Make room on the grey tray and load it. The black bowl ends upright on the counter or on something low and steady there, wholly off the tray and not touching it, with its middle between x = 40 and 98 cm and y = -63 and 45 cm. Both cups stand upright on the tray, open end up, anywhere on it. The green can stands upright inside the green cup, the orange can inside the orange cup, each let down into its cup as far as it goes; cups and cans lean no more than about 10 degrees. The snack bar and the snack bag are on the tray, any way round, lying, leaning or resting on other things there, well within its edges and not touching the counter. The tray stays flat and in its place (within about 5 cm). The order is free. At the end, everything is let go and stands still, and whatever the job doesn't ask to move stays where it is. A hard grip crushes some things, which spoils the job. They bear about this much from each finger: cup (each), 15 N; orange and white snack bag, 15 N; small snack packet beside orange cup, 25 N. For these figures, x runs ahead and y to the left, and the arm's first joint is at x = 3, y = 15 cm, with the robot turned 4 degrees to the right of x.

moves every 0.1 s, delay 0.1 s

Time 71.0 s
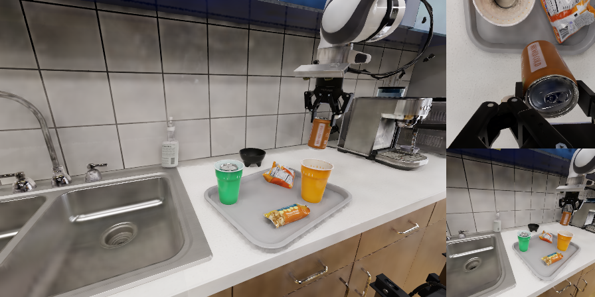C517 R578526399505599510437495577058e604413288

R477495436501503491490e409494425
R487499448502503492490e426501436
R502500465502504492490
R511501478501504494490
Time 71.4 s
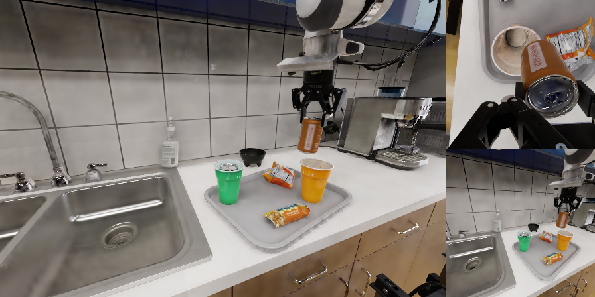C517 R567525385509599510437498577058e586410274

R514501487501503496490
R512501490500503498490
R510502491500503499490
R510501492500503499490
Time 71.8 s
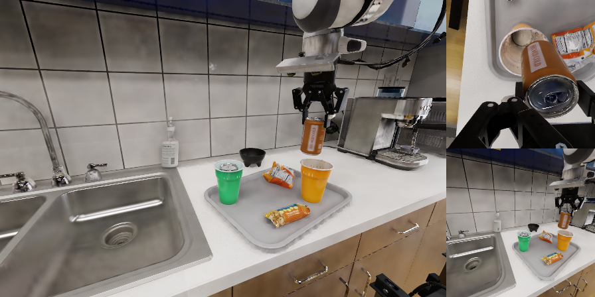C517 R568525383512599511437499578058e581410269

R510500493500502498490
R508499495
R504499497
R502499498
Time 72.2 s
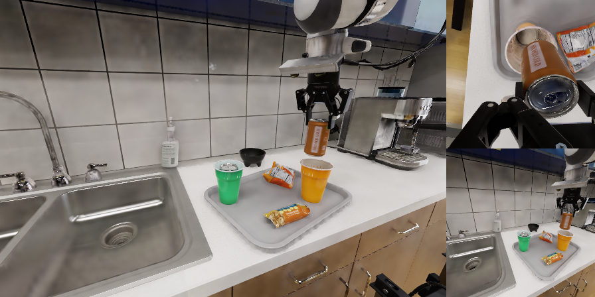C517 R570525381513598511439499579058e580411268

hold
hold
R498501500
R498501500
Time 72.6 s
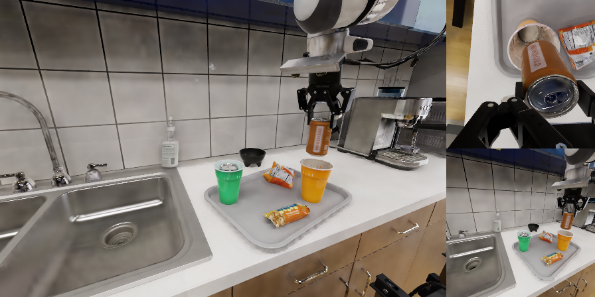C517 R571525381514598512439499579058e579411267

R498501500
R498501500
R498501500
R498501500
R498501500
R498500500
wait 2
R499499501
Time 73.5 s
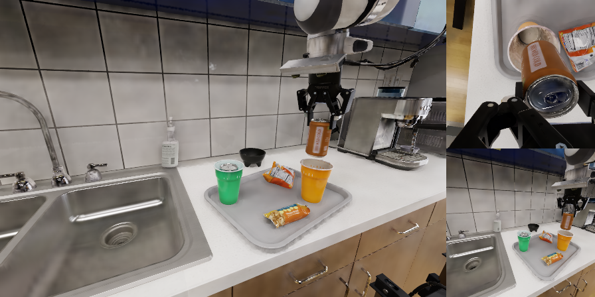C517 R570525381513598511439500579058e579411268

R499498501
R500509501
R500520500
R502535500
R504547501500501500490
R504551500
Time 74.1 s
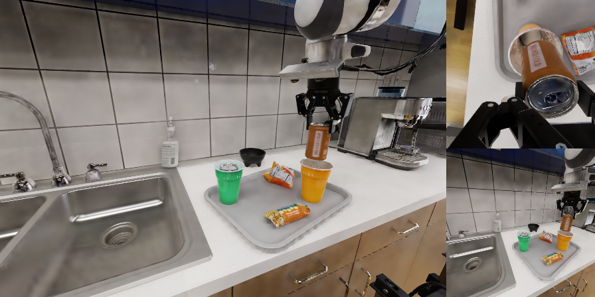C517 R571531381516598510438502579058e584410272

R499542501501502503490
R493542501501501506490
R489540501501501507490
R487542499500501507490
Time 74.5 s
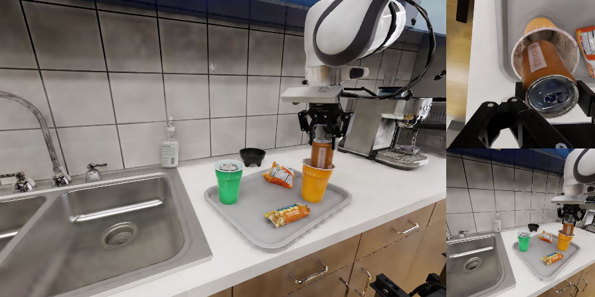C517 R575542381518598511439503579058e599411284

R485539497499501506490
R486532498500501505490
R487519501501500503490
R489509503
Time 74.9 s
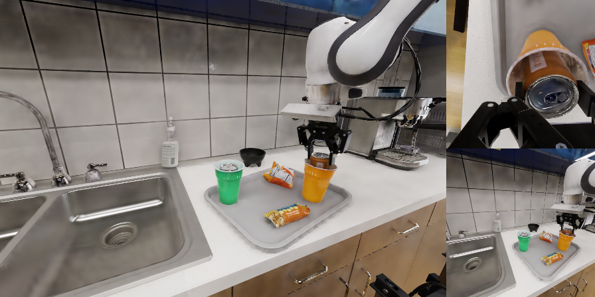C517 R573552380514599508439502579058e611415294

R491502504
R493499504503500500490
R494499503503500500514
R495499502503500500506
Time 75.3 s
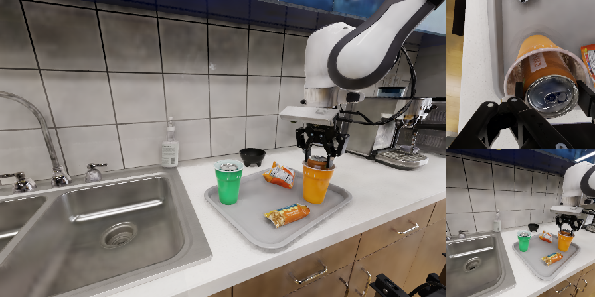C517 R572553380513599508439502579058e612416296

R496500502502500500506
hold
hold
hold
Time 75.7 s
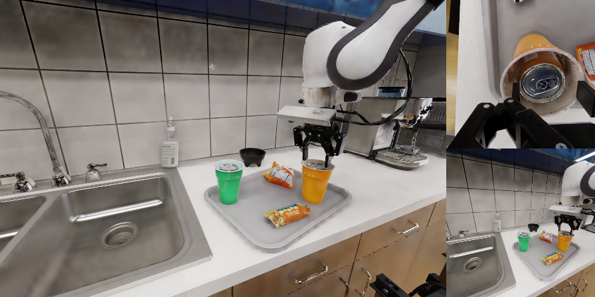C517 R571553381513599510439500579064e612416296

R501501498
R501501498
R500501498
R500501498
R500501498
R500501498
R500501498
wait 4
R501492498
R501484498
R501469498
R502455499
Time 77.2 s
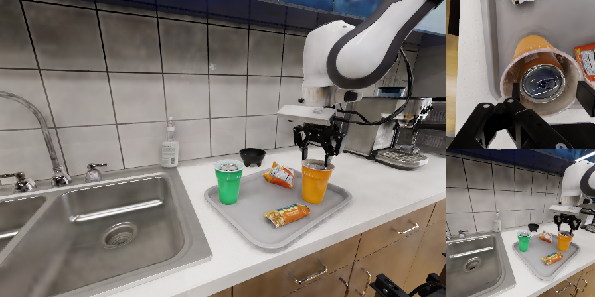C517 R570551381511599509440499580064e609415293

R506455499
R510461497501499495500
R513478496501499492500
R512488495502499491500
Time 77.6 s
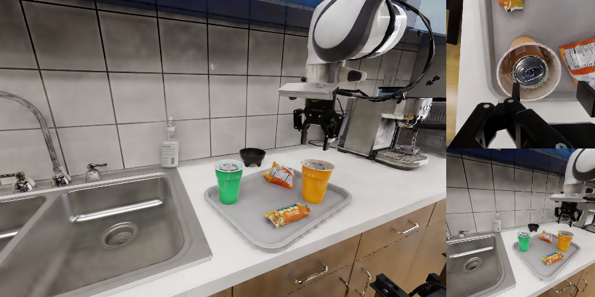C517 R569539382508599509440497580064e597411282

R508495495501499494500
R503499495
R501500497
R499500498
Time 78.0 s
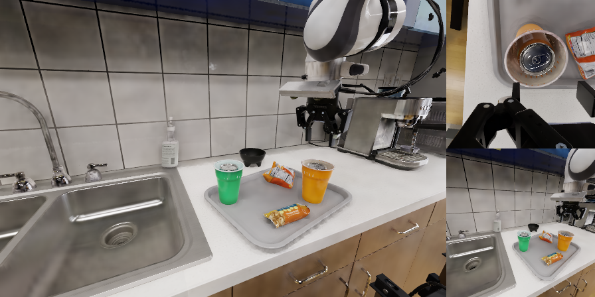C517 R571537381514598511440500580064e586410277

R498500498
hold
hold
hold
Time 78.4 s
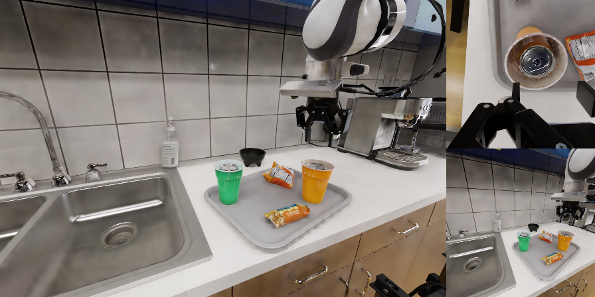C517 R571537381512599511439499579064e586410276

hold
hold
hold
hold
hold
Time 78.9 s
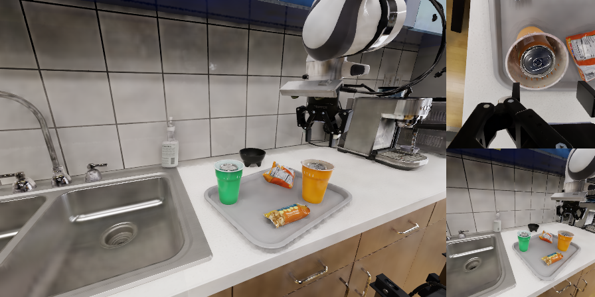C517 R571537381513599510439500580064e586410276

hold
hold
hold
hold
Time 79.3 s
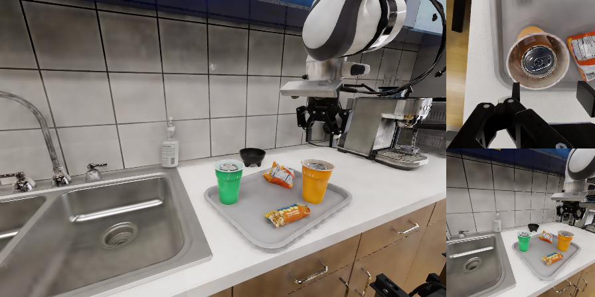C517 R571538380513599510439500580064e586410276

hold
hold
hold
hold
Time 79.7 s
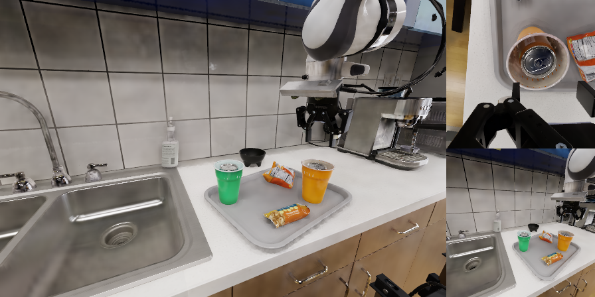C517 R571538380513599510439500579064e586410276

hold
hold
hold
hold
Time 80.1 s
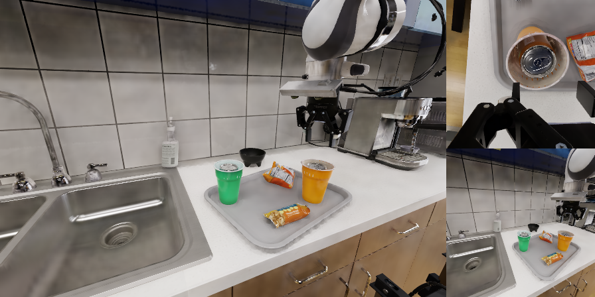C517 R571537381513599510439500579064e586410276

done
